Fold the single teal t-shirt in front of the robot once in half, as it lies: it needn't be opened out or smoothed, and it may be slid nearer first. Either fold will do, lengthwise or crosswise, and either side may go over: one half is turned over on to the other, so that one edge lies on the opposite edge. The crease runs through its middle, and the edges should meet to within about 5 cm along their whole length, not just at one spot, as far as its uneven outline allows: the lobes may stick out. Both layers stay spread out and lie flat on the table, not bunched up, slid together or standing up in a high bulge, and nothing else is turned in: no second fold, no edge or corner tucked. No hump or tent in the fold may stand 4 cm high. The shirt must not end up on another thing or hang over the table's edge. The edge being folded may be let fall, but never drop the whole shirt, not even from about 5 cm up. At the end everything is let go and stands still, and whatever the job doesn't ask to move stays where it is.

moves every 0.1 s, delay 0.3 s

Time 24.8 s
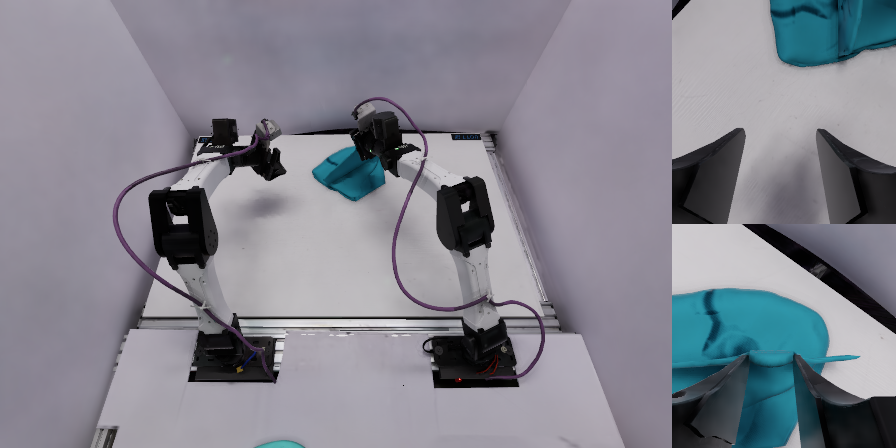C559 R518680441458541581583481553037 L455681417567550555562503422061

R494563508487493505490
R497570498483495504490
R498576495482497503490
R499575492482498501490
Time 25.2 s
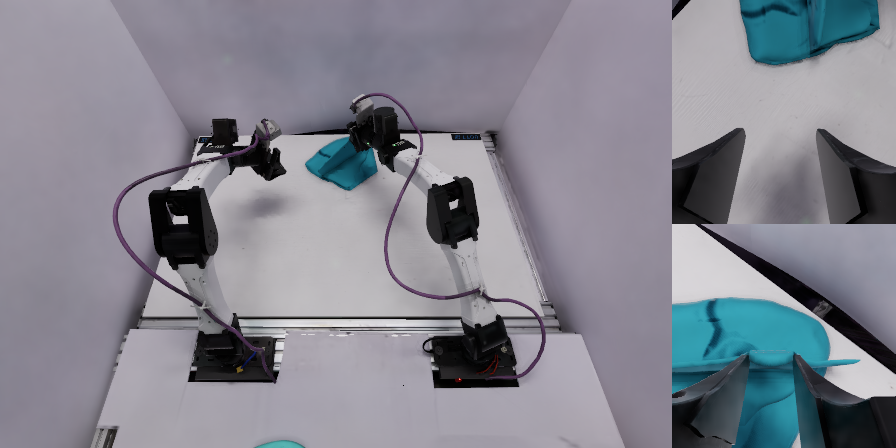C559 R513680451448532579579484559037 L454681417567550555562503422061

R501575489482498499490
R502575487482498498490
R502575486482499498490
R502575486482499497490
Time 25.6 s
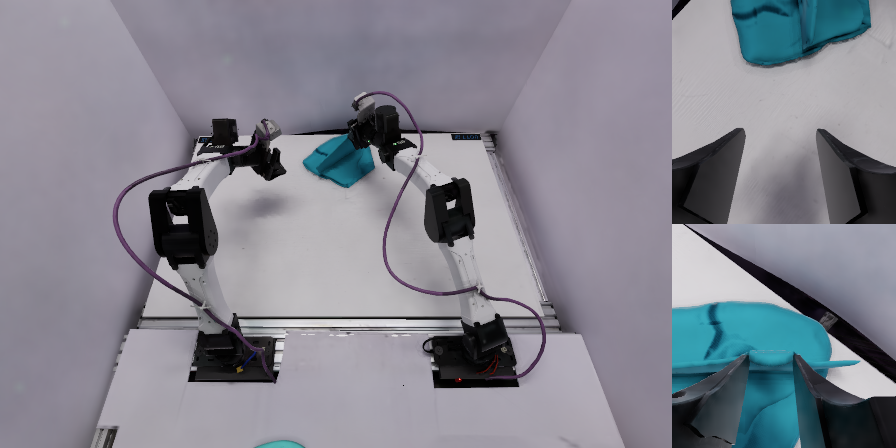C559 R512680454444529578578488561037 L454681417567550555562503422061

R502575486482499497490
R502574486482499497490
R502574486482499496490
R502574485482499496490
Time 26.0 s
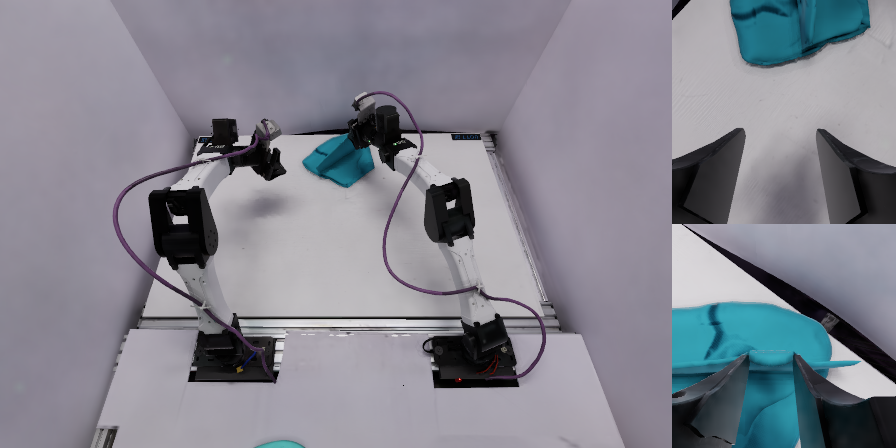C559 R512680454443528577578489561037 L454681417567550555562503422061

R503574485481499496490
R503574485481499496490
R503574485481499496490
R503573485481499496490
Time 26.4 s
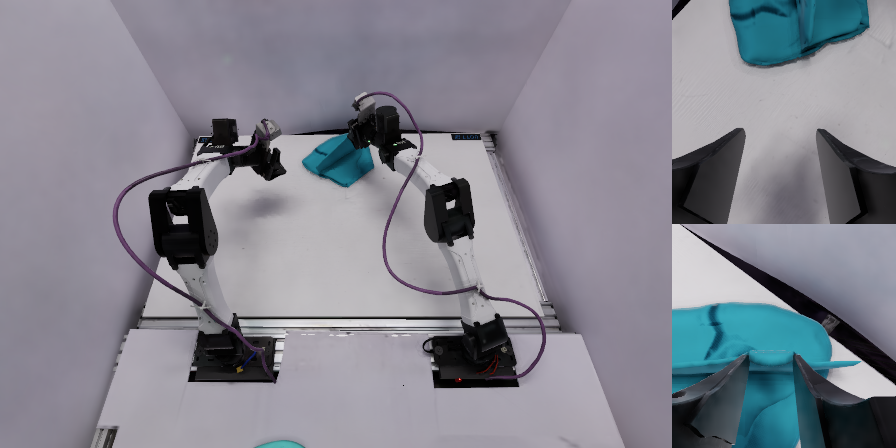C559 R512680454443528577578489562037 L454681417567550555562503422061

R500500500500500500490
hold
R500503500
R500504500
R500504500
R500504500
R500504500
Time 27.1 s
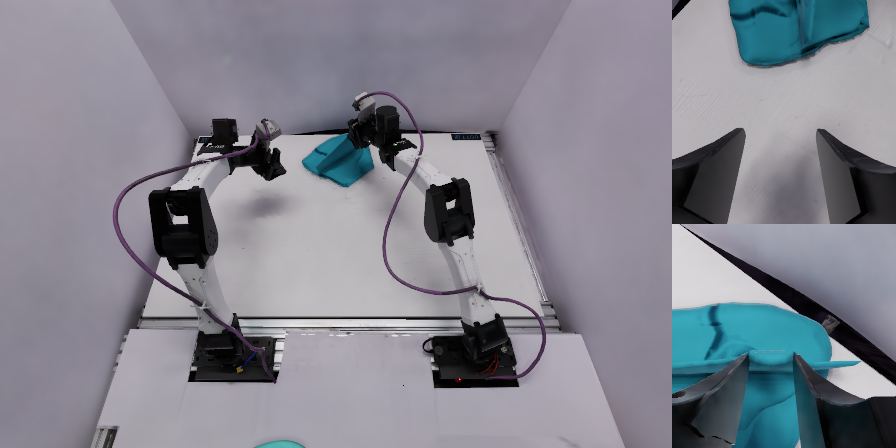C559 R512680454443527577578489562037 L454681417567550555562503422061

R500504500
R507503490495500497490
R514502479492500493490
R523502467487500489490
R530501458483500486490
R526499464486500488490
R528494464488500487490
R531492464488500487490
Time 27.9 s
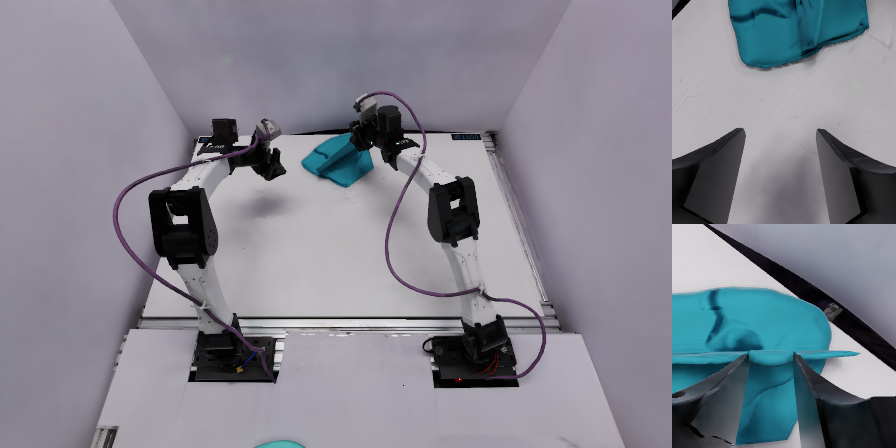C559 R515682449444536575577490563037 L454681417567550555562503422061

R529490469491501488490
R532488468490501487490
R534490465489501485490
R530492470491501487490
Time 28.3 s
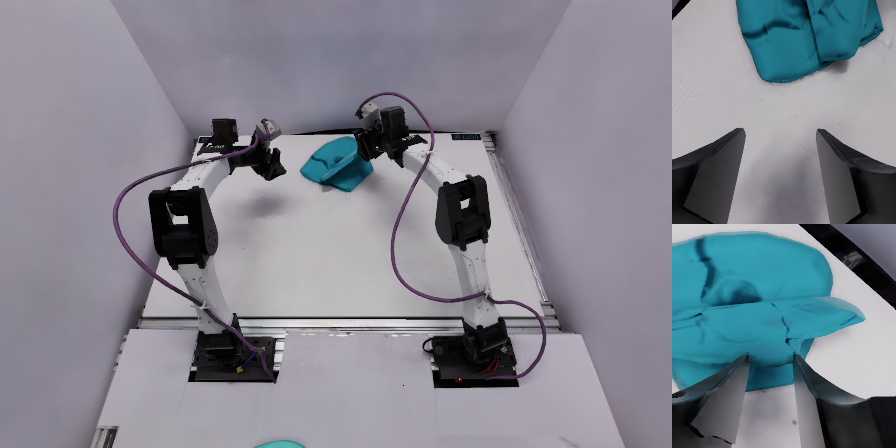C559 R521685438449554566575492565037 L454681417567550555562503422061

R532494467489500486490
R533496465488500485490
R536499462485500482490
R537498461484500481490
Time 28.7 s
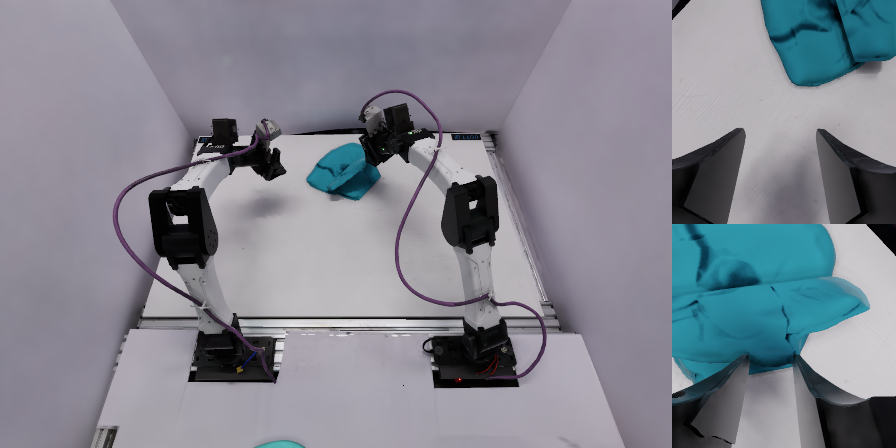C559 R527685430455567559574491566037 L454681417567550555562503422061

R535496464484500481490
R533499466484500481490
R533513465483499481490
R532528464481498481490
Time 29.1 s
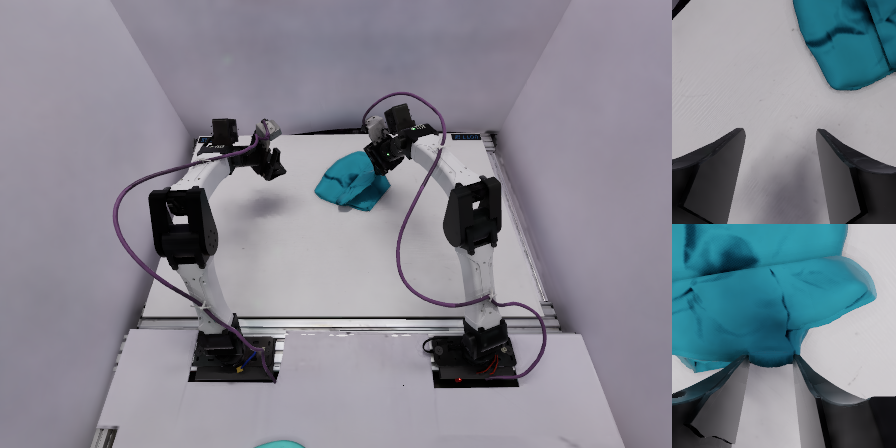C559 R534688420466582546573491568037 L454681417567550555562503422061

R527533469483498484490
R520537477486497489490
R515534485491496493490
R511534488493496496490
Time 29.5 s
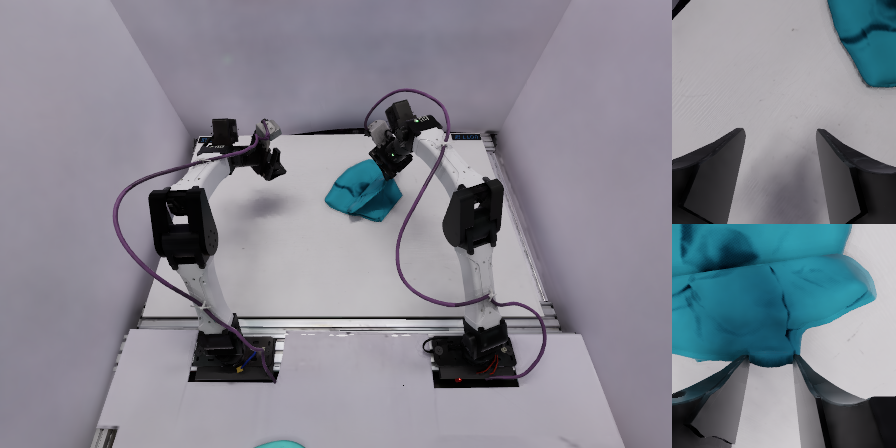C559 R541687412478591535571490570037 L454681417567550555562503422061

R510533491495497497490
R508523497498497499490
R505518501
R504515503
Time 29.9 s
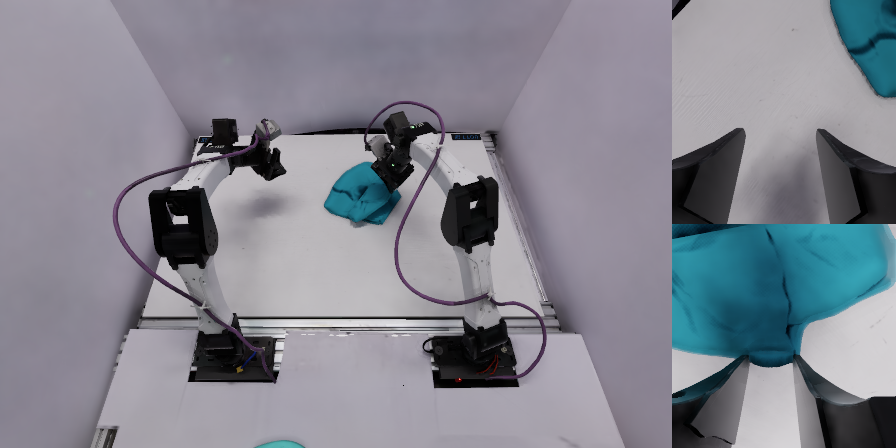C559 R544696407484595525569493572037 L454681417567550555562503422061

R503515503500498501490
R503515503
R503516502
R503519501499498501490
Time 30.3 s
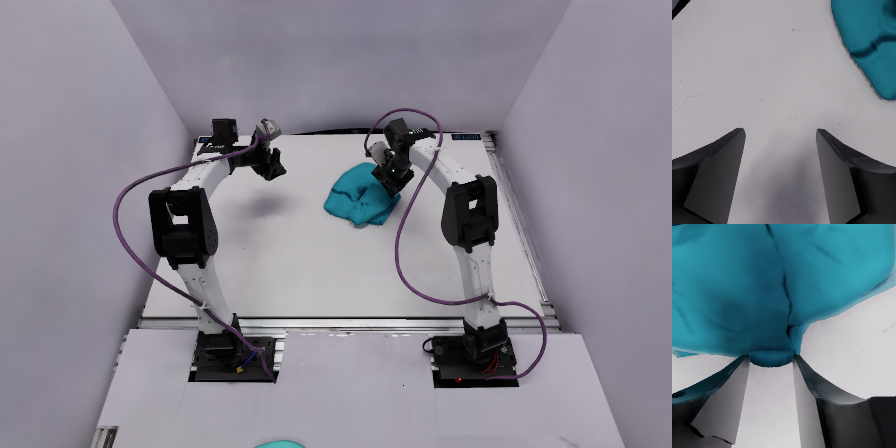C559 R545701406484596523568493573037 L454681417567550555562503422061

R503519501
R503515501
R503514501
R503513501
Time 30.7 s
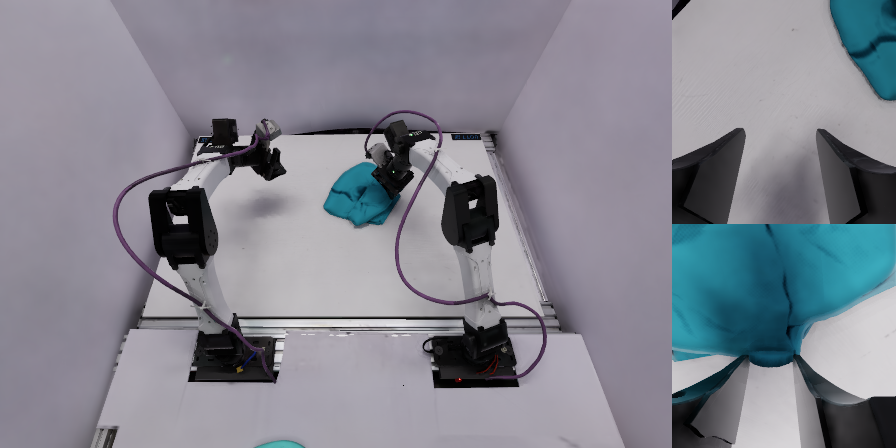C559 R545702406483596524568494573037 L454681417567550555562503422061

R503513500
R503513500
R503512500
R503510500
R502507500
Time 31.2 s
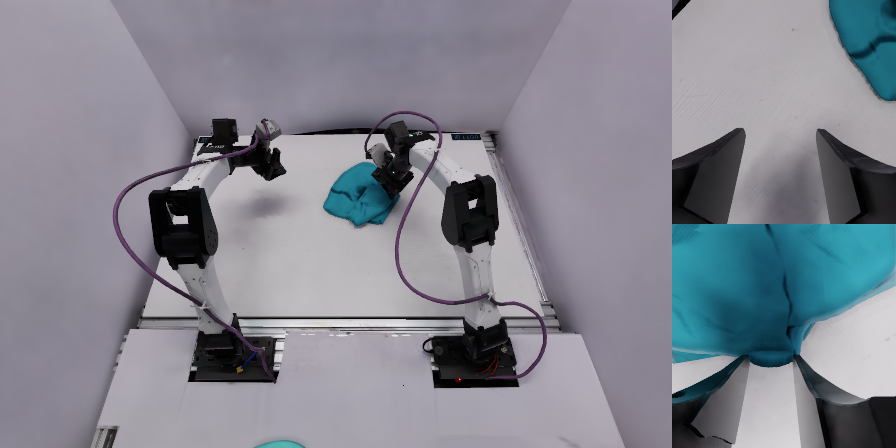C559 R545703406483596524567494574037 L454681417567550555562503422061

R502503500
hold
hold
hold
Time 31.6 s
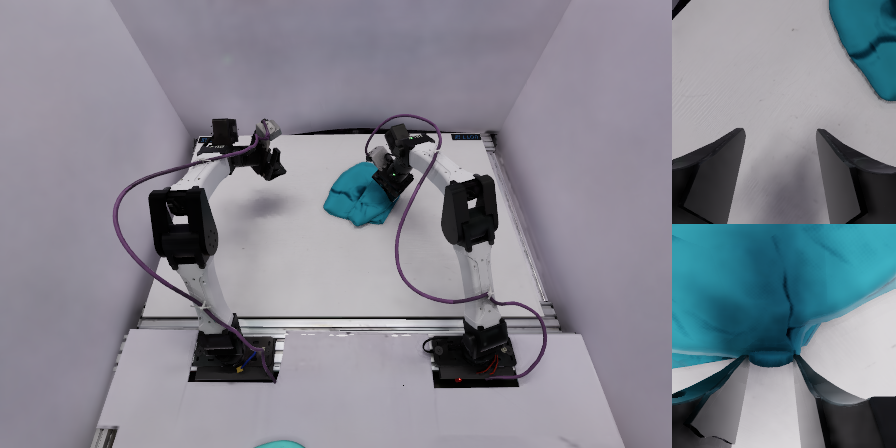C559 R546706406482596522567495574037 L454681417567550555562503422061

hold
R513499492
R526499484
R525496485
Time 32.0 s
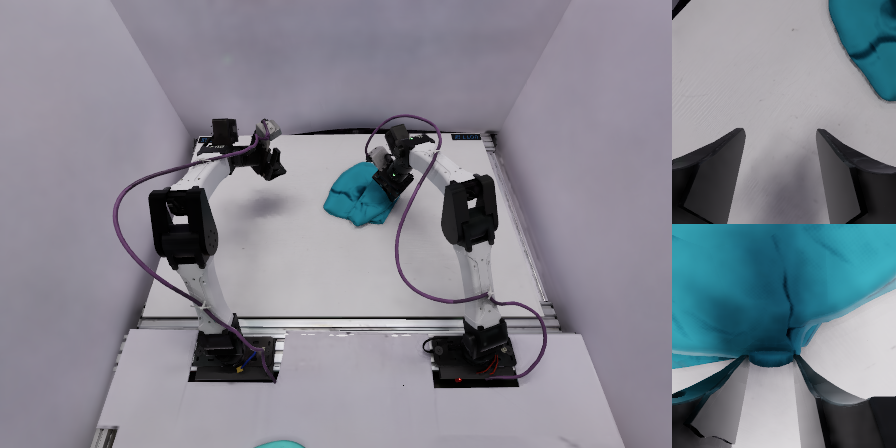C559 R546706406482596523566495575037 L454681417567550555562503422061

R530486483
R533487483
R535487479
R540486476
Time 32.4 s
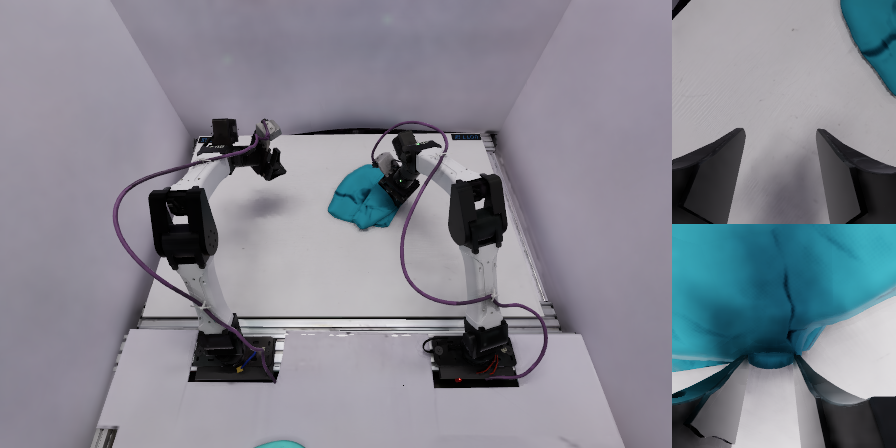C559 R551709403482596521567497574037 L454681417567550555562503422061

R540486478
R538486479503498500490
R537486479503498500490
R537486480503498501490
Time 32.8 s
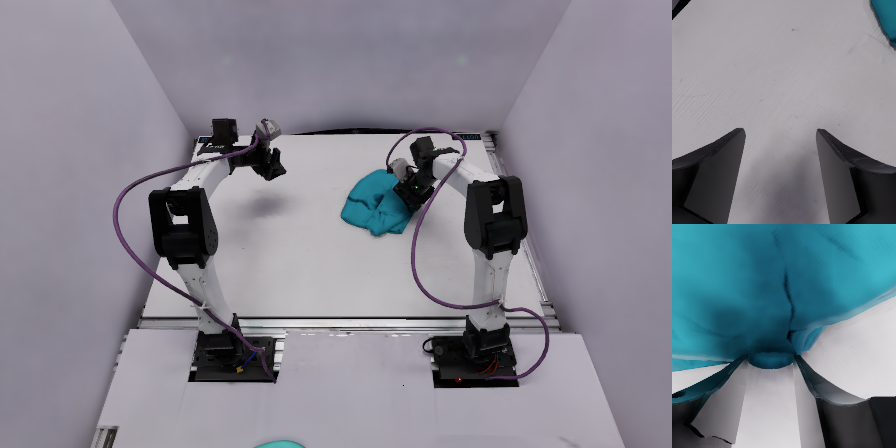C559 R563709396483596520568497574037 L454681417567550556562503422061

R536485480504498501490
R537485480504498501490
R536485479504497500490
R528486484504497500490
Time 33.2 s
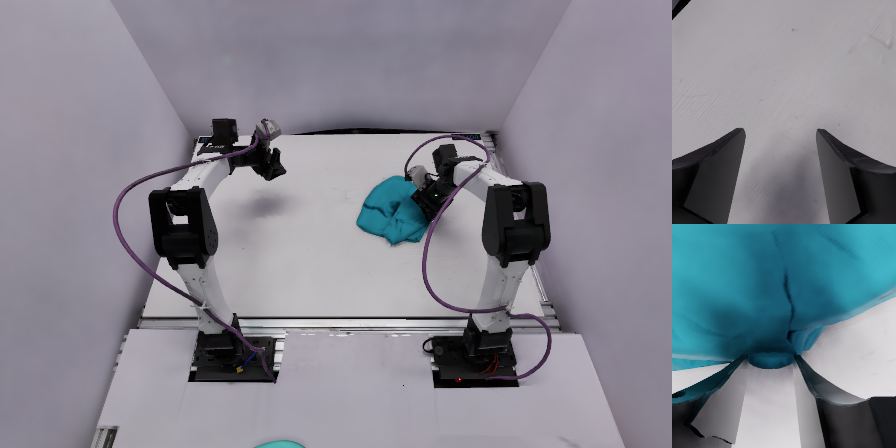C559 R576709388483597519568498573037 L454681417567550556562503422061

R523480488504496499490
R518474490505496499490
R508464495505496498490
R501458496504496497490
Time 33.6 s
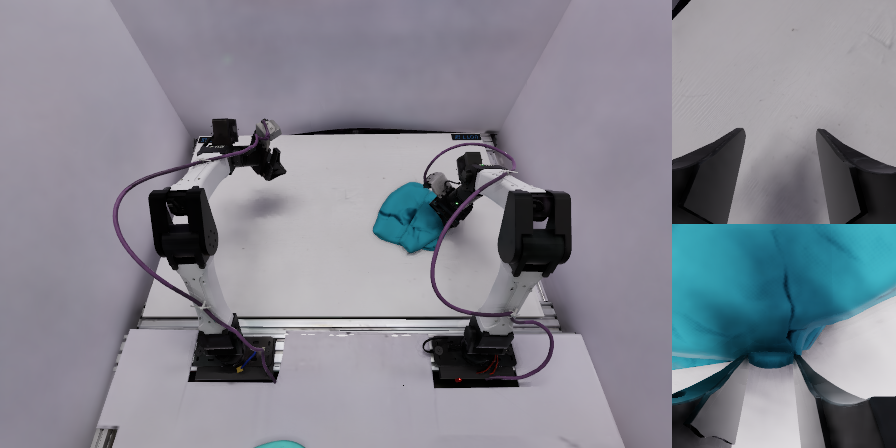C559 R588709381483597520569497573037 L454681417567550556562503422061

R492455499503496497490
R488453503502495496490
R483452507503495495490
R479451508503494494490
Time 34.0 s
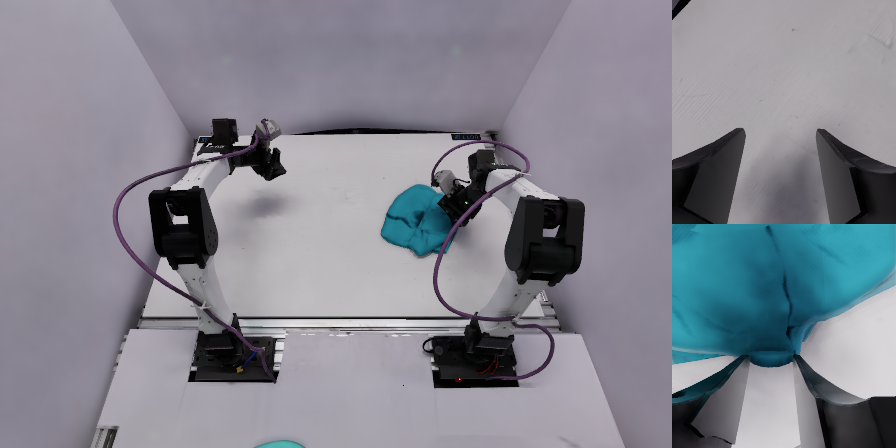C559 R591702380483596523567494574037 L454681417567550556562503422061

R474453510503494494490
R470454511502494494490
R466462514501494494490
R463472515500494494490
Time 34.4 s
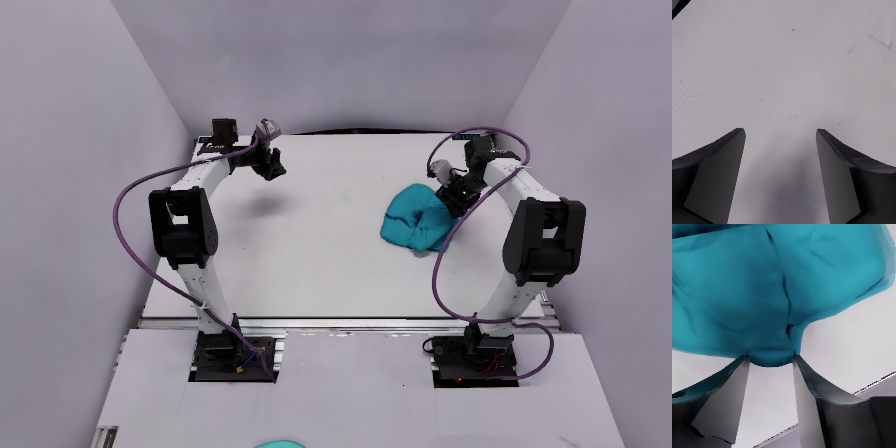C559 R587693384485596525562490578037 L454681417567550556562503422061

R463488514497494494490
R465496512496495494490
R474497507496497496490
R479500504496498497490
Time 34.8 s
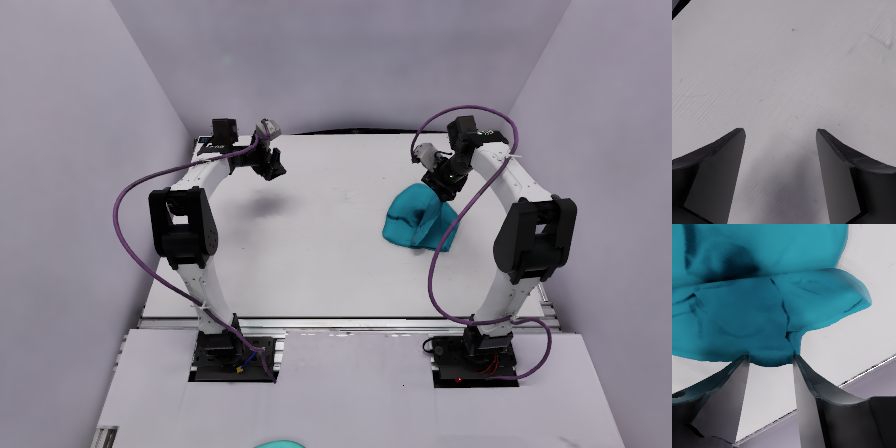C559 R576682391486595529554483583037 L454681417567550556562503422061

R482503502496499498490
R483505502496499498490
R483506502496498498490
R488506500496499497490
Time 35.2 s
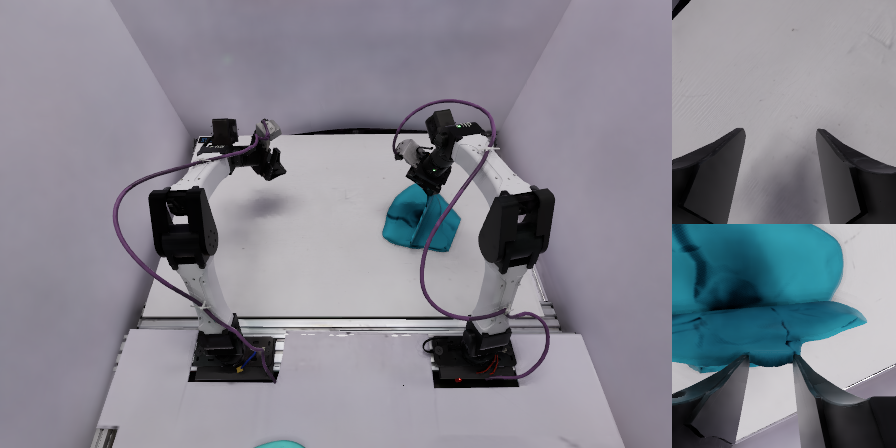C559 R567682396487595527548482586037 L454681417567550556562503422061

R491507498495500497490
R493508497495500498490
R494508496495500498490
R494509495494500498490
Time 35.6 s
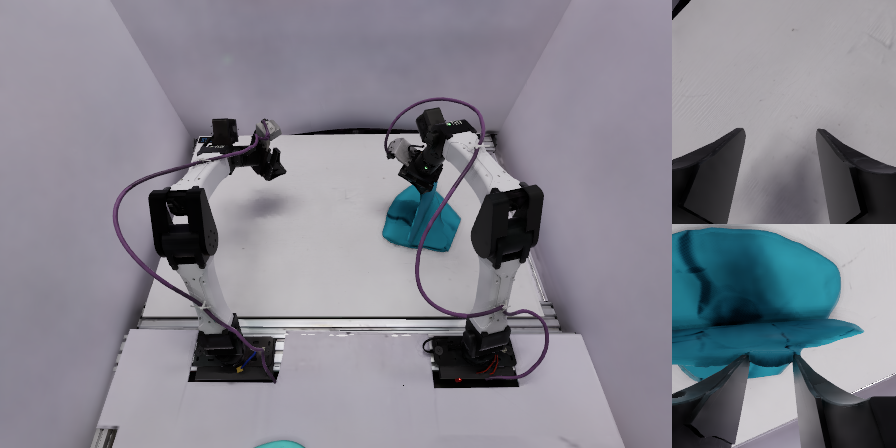C559 R562683398486595527545482588037 L454681417567550556562503422061

R493509495494500498490
R493509495494500498490
R495507493495500498490
R496501492496500498490
